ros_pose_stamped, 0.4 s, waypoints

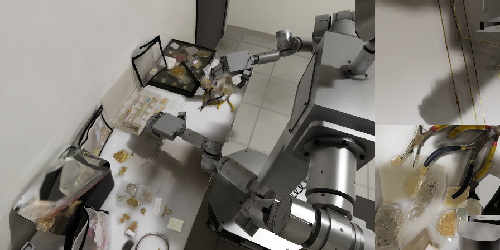R 362 -267 125, 6 -1 -100, -100 0 -6, 89, tips -59 -44 148, -86 -145 147, -62 -165 144, -6 -90 63. L 540 54 33, -7 -23 -97, 96 24 -13, 80, tips -59 69 138, -74 155 130, -56 190 129, -11 105 33. Camera 212 605 954, 23 -54 -81, -92 -39 0
right_pose: {position: {x: 0.3617, y: -0.2671, z: 0.1251}, orientation: {x: -0.708, y: 0.706, z: -0.024, w: 0.017}}
right_gripper: {position: 0.0887}
right_thumb: {thumb_x: -0.0588, thumb_y: -0.0444, thumb_z: 0.1480}
right_index: {index_x: -0.0864, index_y: -0.1454, index_z: 0.1466}
right_middle: {middle_x: -0.0622, middle_y: -0.1646, middle_z: 0.1440}
right_ring: {ring_x: -0.0057, ring_y: -0.0900, ring_z: 0.0633}
left_pose: {position: {x: 0.5397, y: 0.0543, z: 0.0334}, orientation: {x: 0.606, y: 0.786, z: -0.114, w: 0.041}}
left_gripper: {position: 0.0801}
left_thumb: {thumb_x: -0.0591, thumb_y: 0.0693, thumb_z: 0.1381}
left_index: {index_x: -0.0738, index_y: 0.1552, index_z: 0.1297}
left_middle: {middle_x: -0.0562, middle_y: 0.1896, middle_z: 0.1290}
left_ring: {ring_x: -0.0109, ring_y: 0.1047, ring_z: 0.0328}

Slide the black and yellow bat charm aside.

right_pose: {position: {x: 0.3597, y: -0.2662, z: 0.1217}, orientation: {x: -0.708, y: 0.705, z: -0.022, w: 0.012}}
right_gripper: {position: 0.0908}
right_thumb: {thumb_x: -0.0587, thumb_y: -0.0448, thumb_z: 0.1478}
right_index: {index_x: -0.0858, index_y: -0.1445, index_z: 0.1464}
right_middle: {middle_x: -0.0615, middle_y: -0.1636, middle_z: 0.1439}
right_ring: {ring_x: -0.0057, ring_y: -0.0902, ring_z: 0.0640}
left_pose: {position: {x: 0.5388, y: 0.0534, z: 0.0472}, orientation: {x: 0.601, y: 0.790, z: -0.109, w: 0.047}}
left_gripper: {position: 0.0811}
left_thumb: {thumb_x: -0.0587, thumb_y: 0.0697, thumb_z: 0.1378}
left_index: {index_x: -0.0735, index_y: 0.1547, index_z: 0.1296}
left_middle: {middle_x: -0.0559, middle_y: 0.1888, middle_z: 0.1291}
left_ring: {ring_x: -0.0110, ring_y: 0.1048, ring_z: 0.0323}
